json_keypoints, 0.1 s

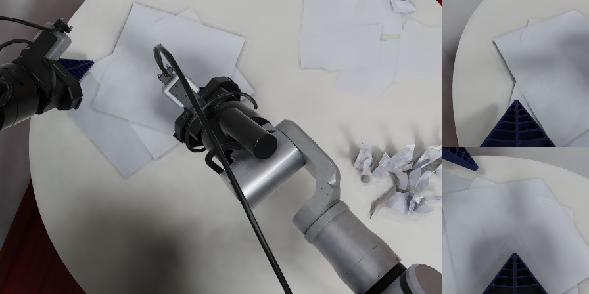R 496 123 43, 49 62 -61, 86 -47 20, 0. L 508 292 40, 67 -41 -61, -52 -85 0, 0. Camera 140 -20 1096, 25 6 -97, 22 -97 0
{"right": {"points": [437.9, 48.5, 116.2, 487.6, 127.9, 40.5, 504.8, 118.5, 44.6]}, "left": {"points": [427.1, 341.6, 113.2, 502.8, 283.4, 39.7, 513.3, 300.5, 39.7]}}

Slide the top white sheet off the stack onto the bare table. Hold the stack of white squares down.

{"right": {"points": [441.4, 50.1, 112.4, 491.1, 129.1, 36.4, 508.3, 119.9, 40.7]}, "left": {"points": [428.4, 342.6, 111.5, 503.8, 284.3, 37.9, 514.3, 301.3, 37.8]}}
